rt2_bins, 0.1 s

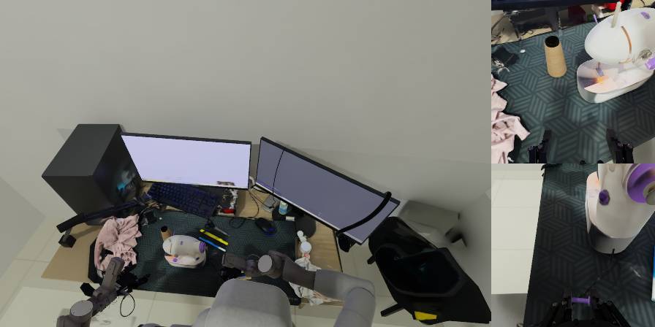R 301 114 57, 2 77 -63, 100 -2 0, 24. L 257 445 125, 75 -31 -59, -37 -93 1, 70. Camera -45 16 1168, 68 3 -73, 8 -100 3

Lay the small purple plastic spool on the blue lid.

0 133 114 127 128 128 127 180 128 128 128 128 128 128 0
